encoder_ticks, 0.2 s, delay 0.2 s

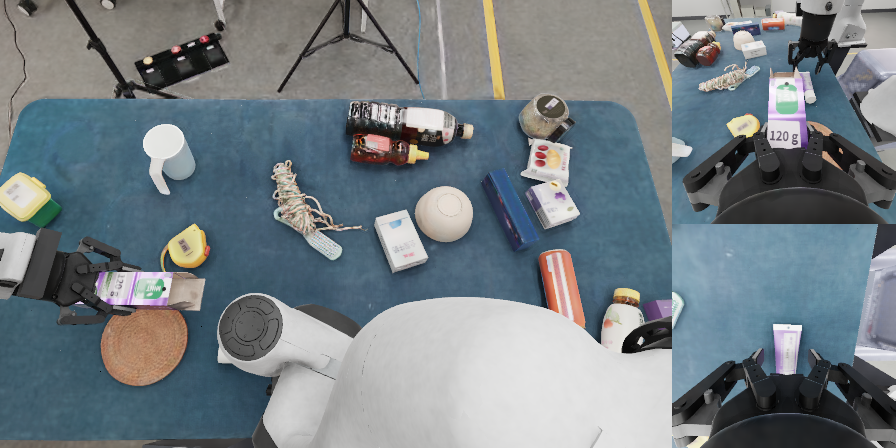R joints 20 11 33 -154 -20 162 114, 227 89 43, 1 0 -100, -100 -3 -1, 70. L joints 3 3 36 -149 -39 112 112, 308 342 122, -1 -72 -69, -100 1 0, 52. Camera 160 0 844, 36 1 -93, 5 -100 1
2272,2171,2418,297,1815,3890,3349,70,2083,2078,2452,355,1610,3318,3324,52

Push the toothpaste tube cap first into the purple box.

2310,2218,2369,315,1755,3913,3402,70,2083,2078,2452,355,1610,3318,3324,12
